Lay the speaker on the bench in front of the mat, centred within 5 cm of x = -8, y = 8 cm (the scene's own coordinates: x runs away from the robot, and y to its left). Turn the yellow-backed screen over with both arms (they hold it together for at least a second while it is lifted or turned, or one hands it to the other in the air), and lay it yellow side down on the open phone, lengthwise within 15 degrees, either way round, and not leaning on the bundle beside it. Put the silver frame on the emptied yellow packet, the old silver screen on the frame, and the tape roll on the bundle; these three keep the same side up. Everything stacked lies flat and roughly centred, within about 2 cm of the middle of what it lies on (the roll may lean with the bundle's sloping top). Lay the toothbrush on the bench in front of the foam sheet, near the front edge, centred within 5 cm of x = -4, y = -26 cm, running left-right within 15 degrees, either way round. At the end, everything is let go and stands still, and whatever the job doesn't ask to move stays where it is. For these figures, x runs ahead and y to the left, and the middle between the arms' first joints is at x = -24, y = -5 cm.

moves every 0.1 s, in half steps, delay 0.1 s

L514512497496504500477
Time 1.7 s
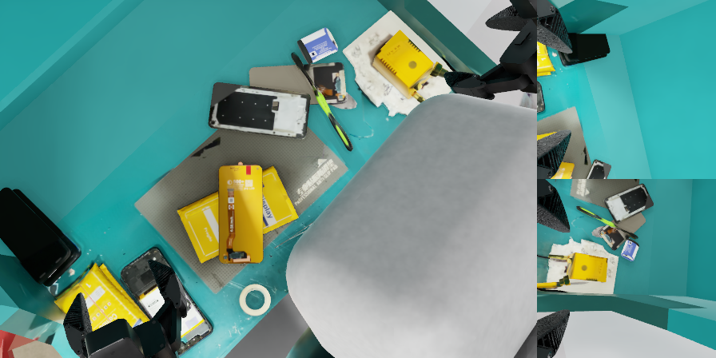C581 R570746334456583534563502577092e623691237 L451742258463558573590502544093e510671139

L529524492492506497477
L565550485483514494481e462492485
L592572479475520491492e450494485
L612584477472526489500
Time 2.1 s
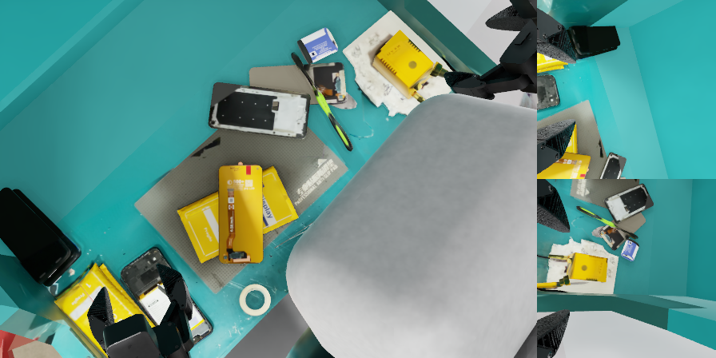C581 R570746334456583534563502577092e623691237 L459749256469565570592504538070e506671138

L612584477472526489500
L611584479470526490500
L613582480472526492500
L602572485476522489500
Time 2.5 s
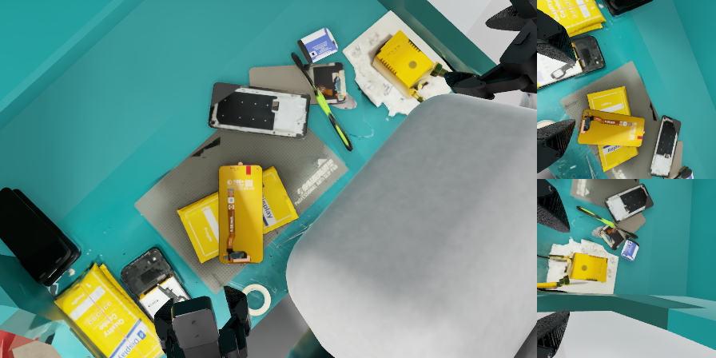C581 R570746334456583534563502577092e623691237 L484769250487582556598503518070e499675140

L591566485478520490500
L560544491486514496500
L543526497492510497500
L520512499497504498500
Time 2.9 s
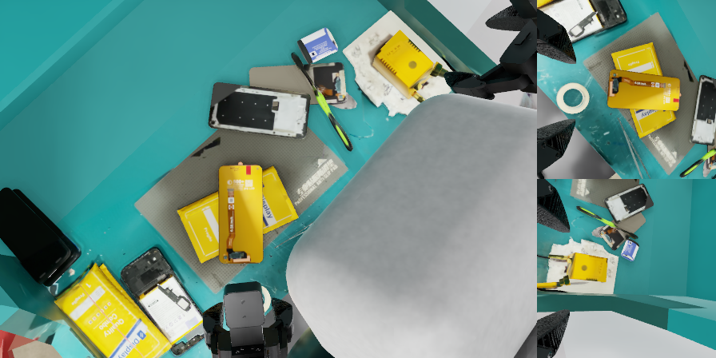C581 R570746334456583534563502577092e623691237 L497779247496588547600501507070e497681145

L508504503
hold
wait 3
L502508501
L502516501
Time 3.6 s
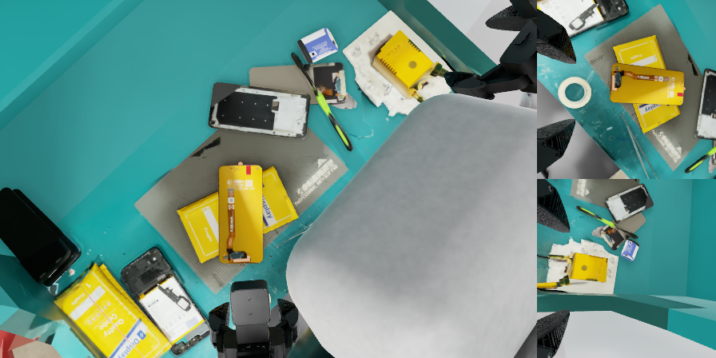C581 R570746334456583534563502577092e623691237 L498779247497588547600500507070e497682145

L503528499
L504536500
L503534499
L500530500
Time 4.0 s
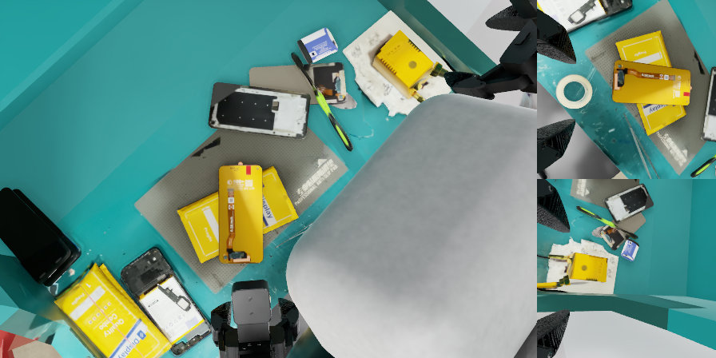C581 R570746334456583534563502577092e623691237 L498786247497588547600500507070e498683147

L500524500
L500520500
L502512501
L500508500
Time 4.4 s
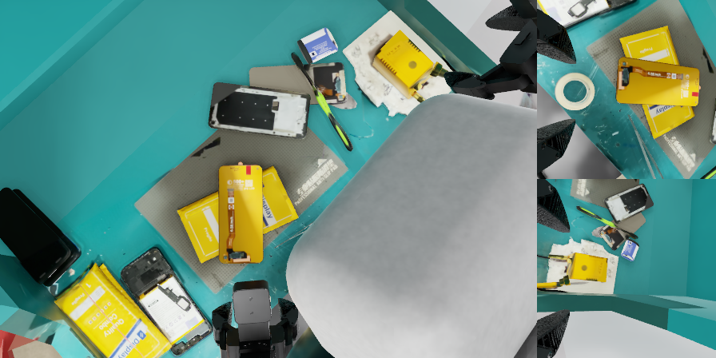C581 R570746334456583534563502577092e623691237 L498789247497588547600500507070e498685148

hold
hold
hold
hold
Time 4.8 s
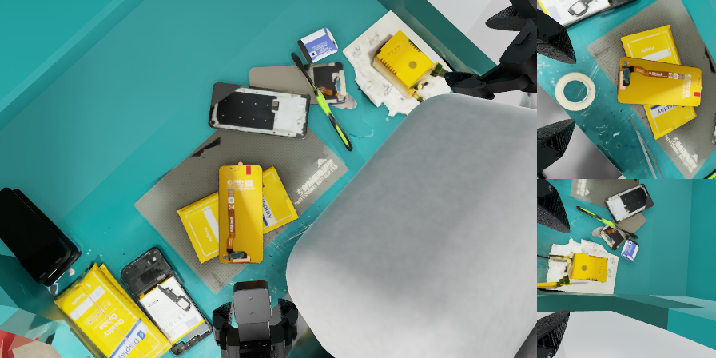C581 R570746334456583534563502577092e623691237 L498790247497588547600500507070e498685148

L502500501500500500462
L502500501500500500462
L500500500499500502469
L498500499499500502485
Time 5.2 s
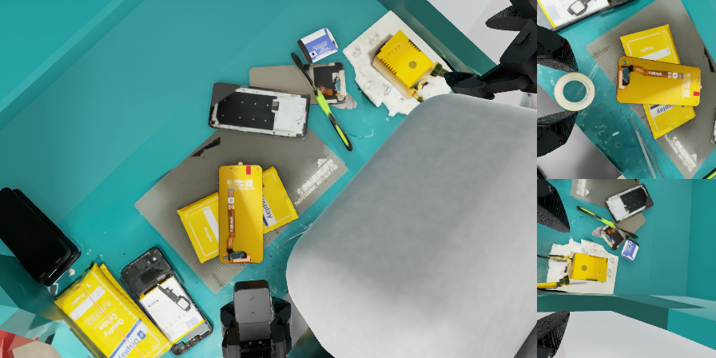C581 R570746334456583534563502577092e623691237 L498790248497588547600500507048e498685149

L500500500500500500485
L500500500500500500485
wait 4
L500490500
L500478500
L494450498500496500490
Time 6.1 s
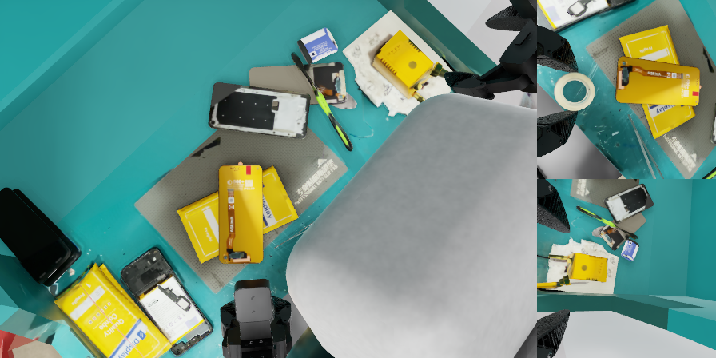C581 R570746334456583534563502577092e623691237 L498789248496588547600500507048e498685148

L483430496500490500490
L454442494500470500490
L430466490500452500490
L410486485500438500490
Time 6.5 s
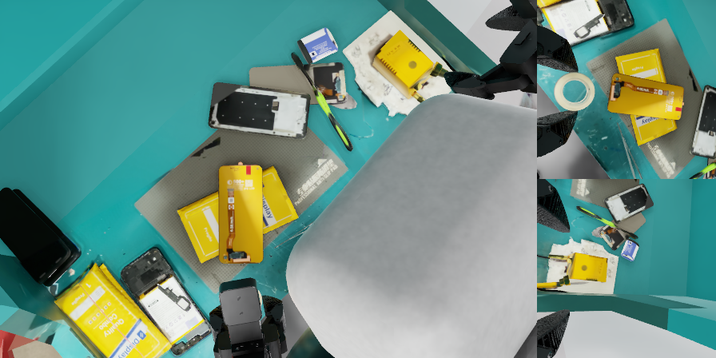C581 R570746334456583534563502577092e623691237 L491778247488588545597500526048e506681147

L402494482500432500490
L398498481500430500490e567512541
L398498481500430500490e543520547
L392496483500432504490
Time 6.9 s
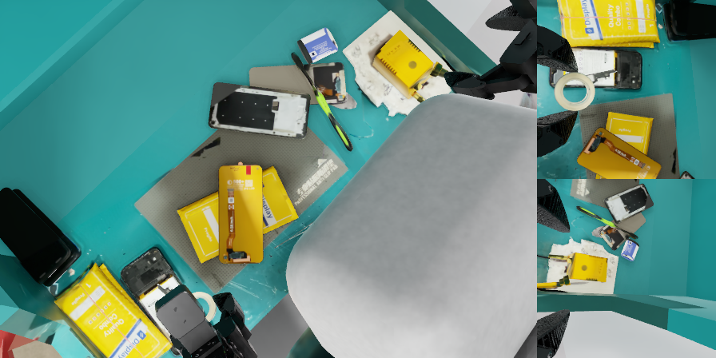C581 R570746334456583534563502577092e623691237 L472777243469589534574500568048e519683153

L395496485501432503490
L398498484500432500490e466540530
L395498485499432502490e458542535
L406504487500444504490
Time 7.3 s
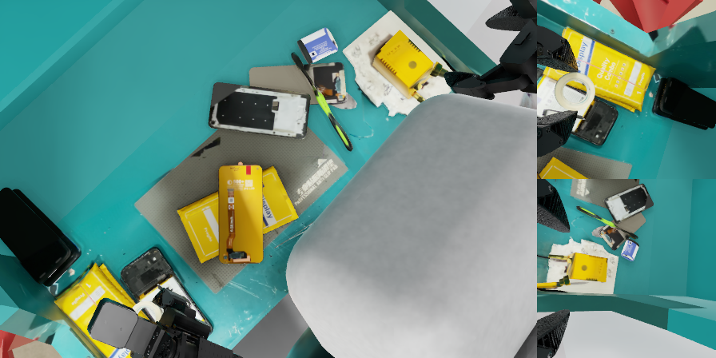C581 R570746334456583534563502577092e623691237 L455776240457589517537500593048e518689160

L421512489501452503490
L457524493500470500490e466522519
L481532500500490500490e462512499
L500528500
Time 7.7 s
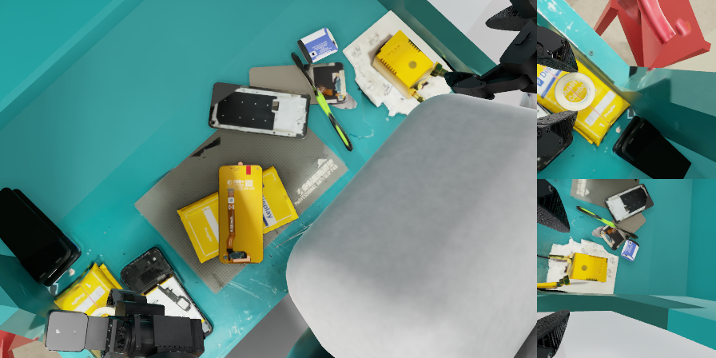C581 R570746334456583534563502577092e623691237 L442779239453588505510500600048e513695166

L502516501
L499504502e477500488
Le478498486
hold
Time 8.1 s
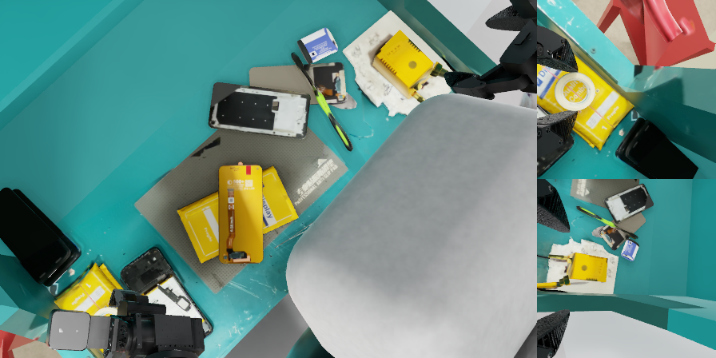C581 R570746334456583534563502577092e623691237 L442782239454588504510500600048e509695165

hold
hold
hold
L500500500500500500515
L500498500500500500515
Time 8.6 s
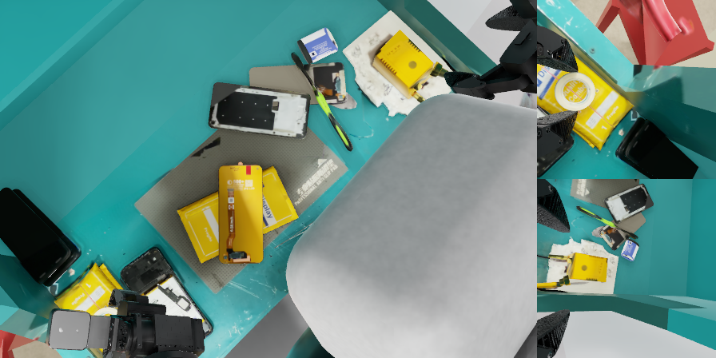C581 R570746334456583534563502577092e623691237 L442782239453588504510500599049e507695164

L499484502500500500512e466494478
L499468502500500500505e457490470
L525464509497520493500
L554470516494536484500
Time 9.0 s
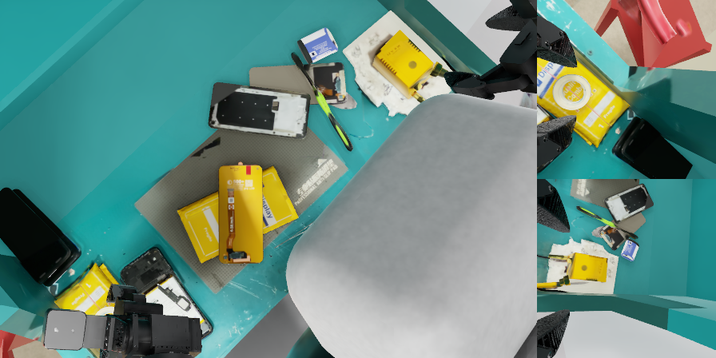C581 R570746334456583534563502577092e623691237 L443778239455589505512501599061e501694161

L579486522489552476500e427490477
L591498528487562472500e415498495
L582504527489558476500
L568504527491548480500
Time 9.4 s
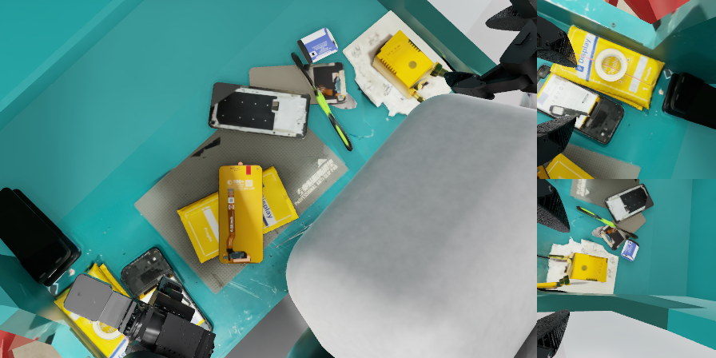C581 R570746334456583534563502577092e623691237 L460776244475596511547502588061e489693158

L547504516493532486500
L526502512497520491500
L509502504498510496500
L502500501
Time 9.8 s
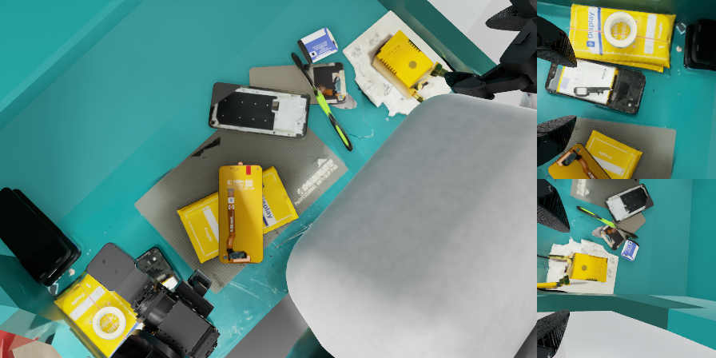C581 R570746334456583534563502577092e623691237 L469777247487598511565500576061e482694162

hold
hold
hold
L503504499500500500462
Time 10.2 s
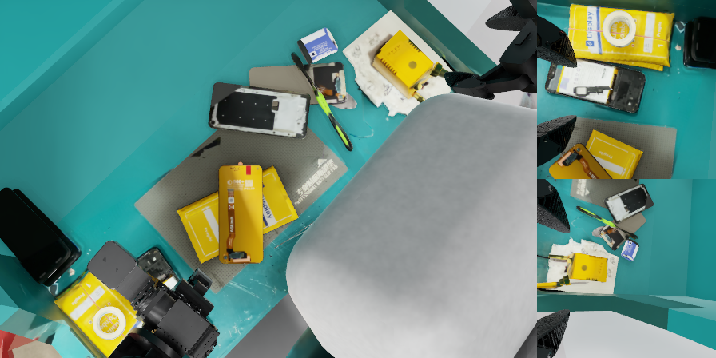C581 R570746334456583534563502577092e623691237 L469777247487598511565500576061e482695162

L501508498500498500462
L501522498500498500469
L504534498500496500488
L506540499
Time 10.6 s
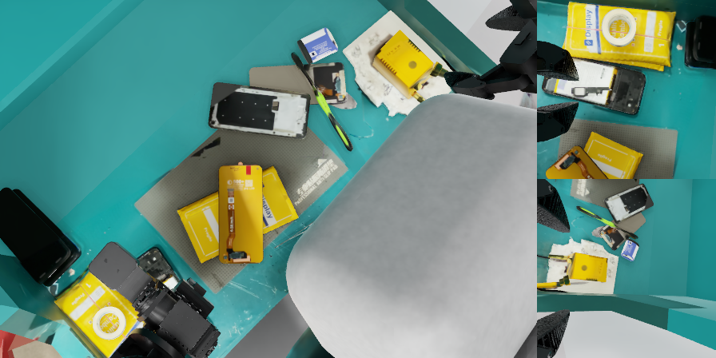C581 R570746334456583534563502577092e623691237 L469780247486598511565501576025e482695162

L504542500
L502530501
L503520499
L502508501
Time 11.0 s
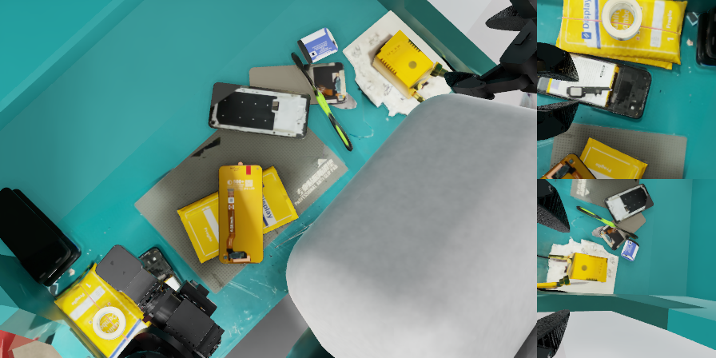C581 R570746334456583534563502577092e623691237 L469787246486598511564501577024e483696164

hold
hold
hold
L501504503
L501508503
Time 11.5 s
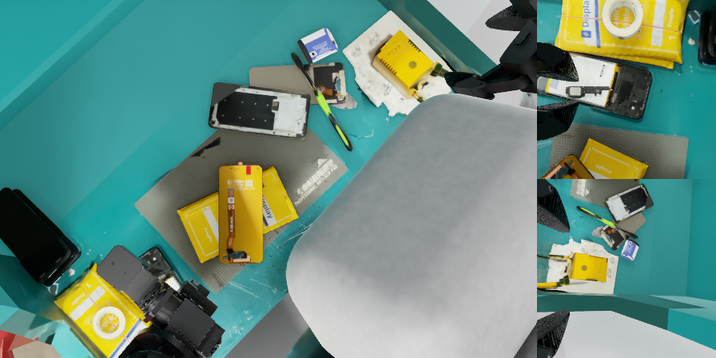C581 R570746334456583534563502577092e623691237 L469788246486598511564501577024e483696164

L500510500
L500508500
L500508500
L500508500
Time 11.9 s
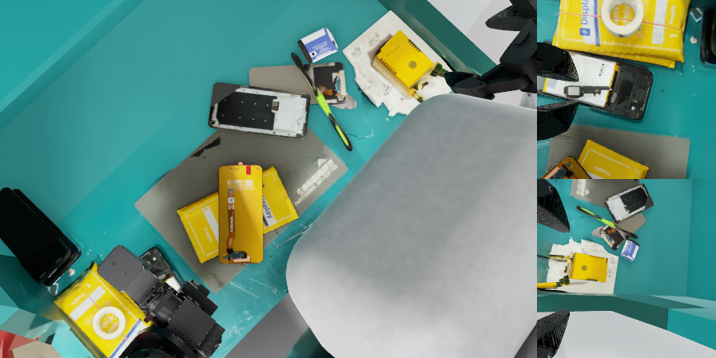C581 R570746334456583534563502577092e623691237 L469789246486598511564501577024e483696164

L502508501
L502508501
L500500500
L500500500
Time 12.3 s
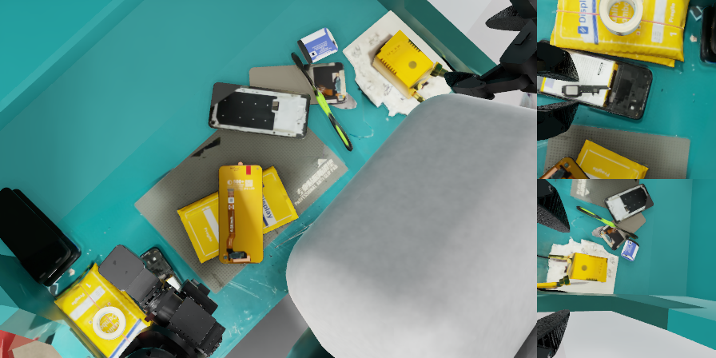C581 R570746334456583534563502577092e623691237 L469790247486598511564501577024e483696165

L500498500
hold
hold
hold
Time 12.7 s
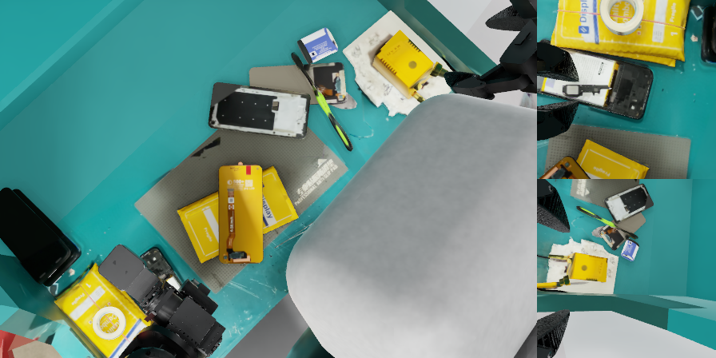C581 R570746334456583534563502577092e623691237 L469790247486598511564500577024e483696165

L498500499500500500476
L498500499500500500476
L500500500500500500484
L500500500500500500484
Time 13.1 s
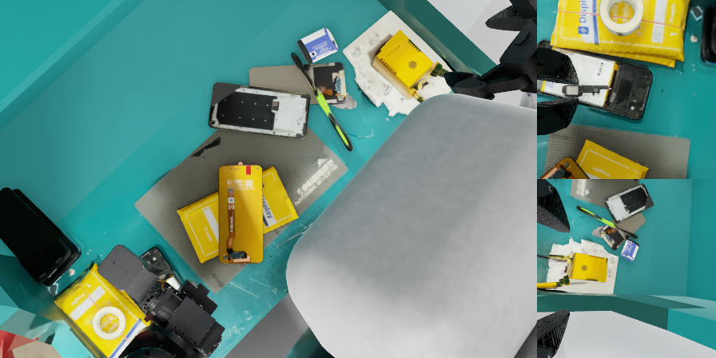C581 R570746334456583534563502577092e623691237 L469790247486598511564501577016e483696164

L500500500500500500484
hold
L500492500
L500484500
L507468497500510500490
L515456495500518500490
L530472491501538503490
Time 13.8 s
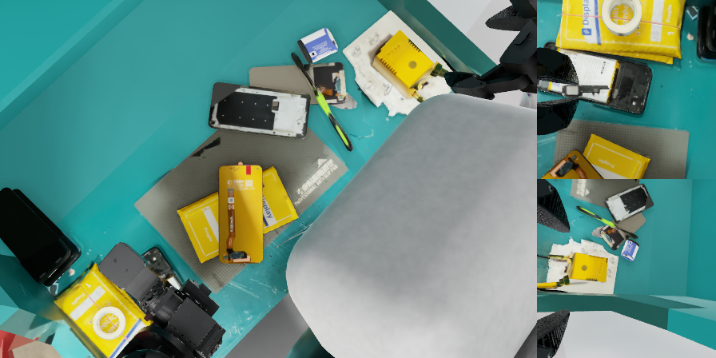C581 R570746334456583534563502577092e623691237 L471785247487599511567500574016e481695164

L546494487501554503490
L559506483498562499490
L558504488498564499490
L554504487499564502490
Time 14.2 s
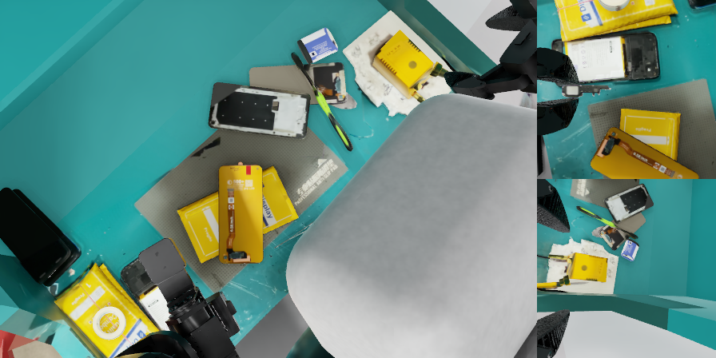C581 R570746334456583534563502577092e623691237 L480783245492598516589500545016e473693162

L559504486500564500490
L548514488500552500490
L535524490500538500490
L518530490500520500490
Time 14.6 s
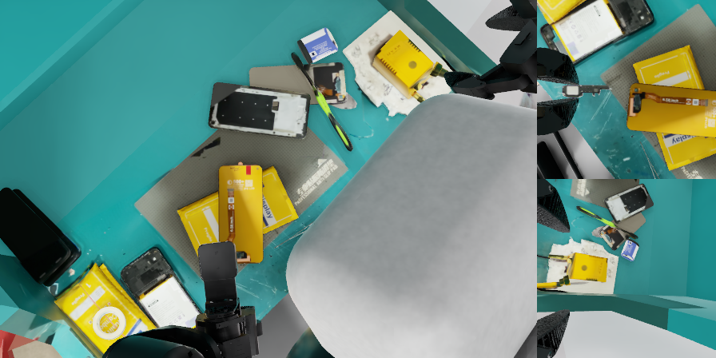C581 R570746334456583534563502577092e623691237 L490785243499598518600500507016e465691166

L507532493497508501490
L500522496
L500512500
L500506500
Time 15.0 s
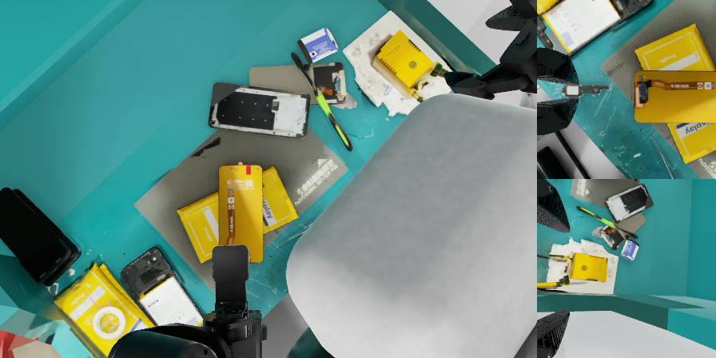C581 R570746334456583534563502577092e623691237 L491790242500599517600500501016e463692168

L500502500
hold
hold
R484510495498504499465 L503500499500500500540
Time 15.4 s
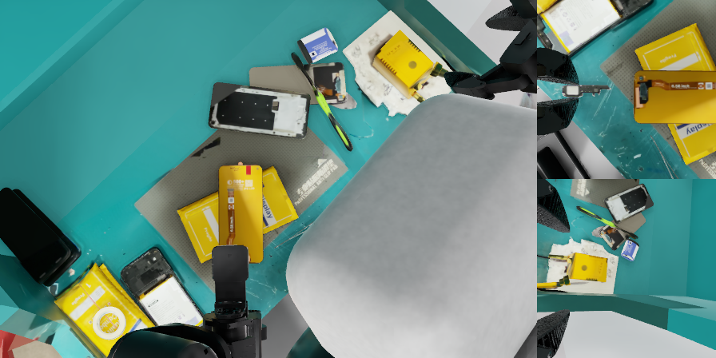C581 R570746334456583534563502577092e622691238 L491791242500599517600500501016e463692168

R470518490497508498465 L500498500500500500540
R429536478492516495470 L500480500500500500539
R402552468489522491486e428544530 L500462500502500501521
R371560460488522492500e395546523 L474444495506486502508
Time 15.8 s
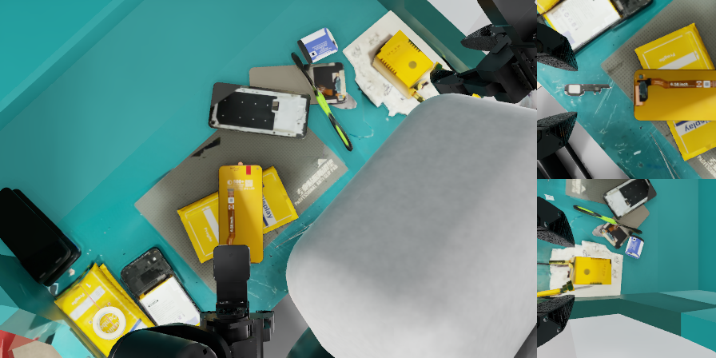C581 R564752331465587535572501570059e616695239 L492788242500598517600500501055e463691166

R374566459487524491500 L451434487508474503500
R379576462487522494500 L407438478513454506500
R397590467488524490500e460520548 L384446473517440506500
R414604471488524490500e473518549 L385458464515444507500
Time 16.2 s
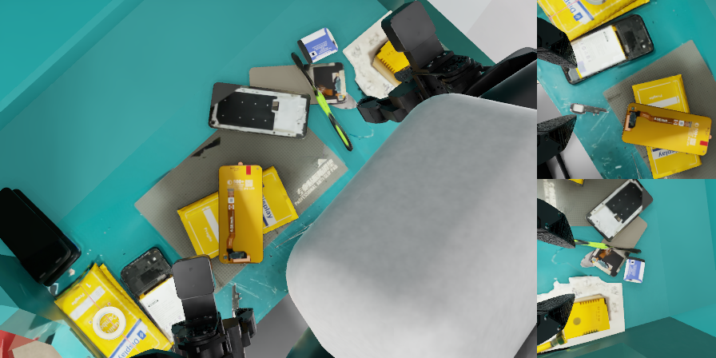C581 R543765325474591533580501559058e602701244 L480776241493597525597500526059e462683156

R417612470488526490500e470516547 L405464467511452505500
R439596473489522491500e475512539 L434476477507466504500e526466460
R461572475490512493500e483508530 L455484485504478505500e525484476
R486532489495502497500 L480492494503488502500
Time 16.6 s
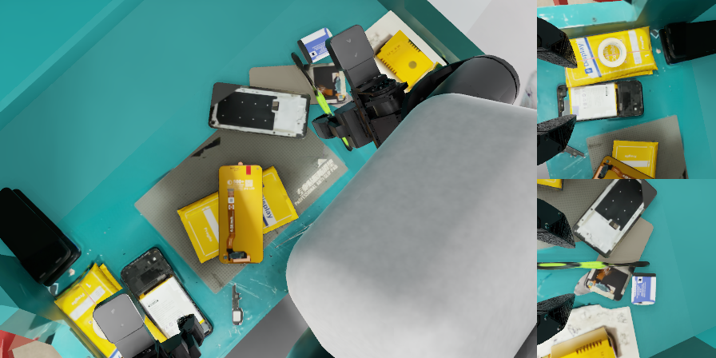C581 R530783320483594530588500548058e598703251 L463769236481594528584500554059e464672144

R497506501 L491496496
hold
hold
hold
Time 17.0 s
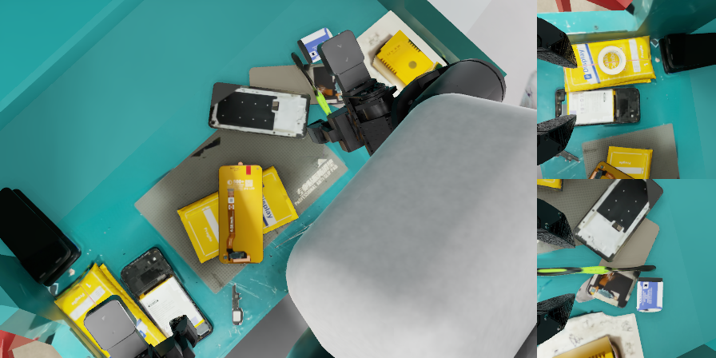C581 R530783320484594530588500548058e597704252 L462769235480594528583501556059e466672143

hold
R499516502500498500472
R498532503500494500472
R500532500500494500478
R501524498500498500492e526500529
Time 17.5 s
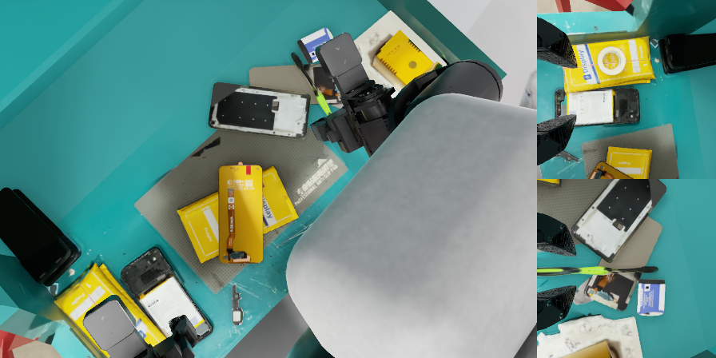C581 R529787320483594530587500550034e598704254 L462769235480594528583501556059e466671143

R499512497e523500524
R504506500
hold
hold
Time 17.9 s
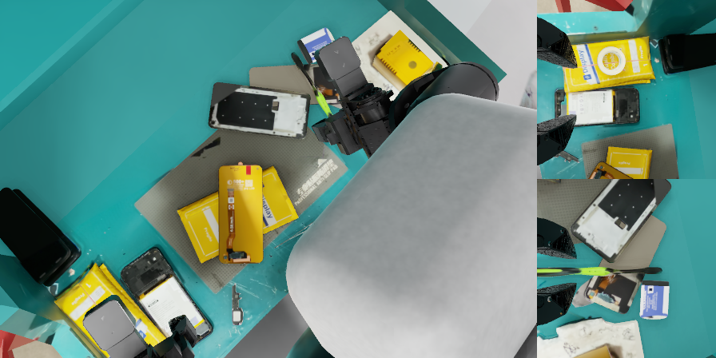C581 R529789320483594530587500550030e601704257 L462769235480594529583501556059e466671143

hold
R500504500
R500506500
R500506500
R500506500e522498529
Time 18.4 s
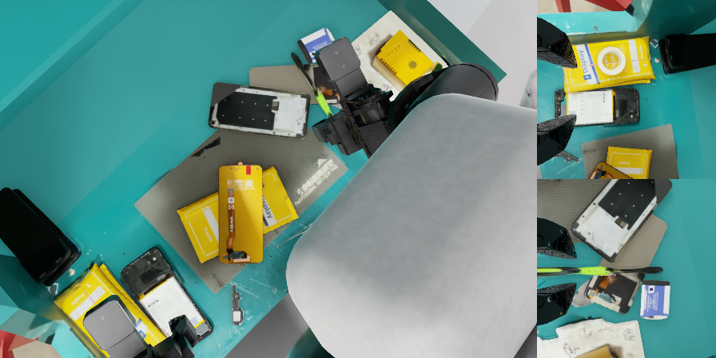C581 R529790320483594530587500550030e602703258 L462769235480594529583501556059e466671143

R500508500e526496533
R504510500
R499508497
R500506500
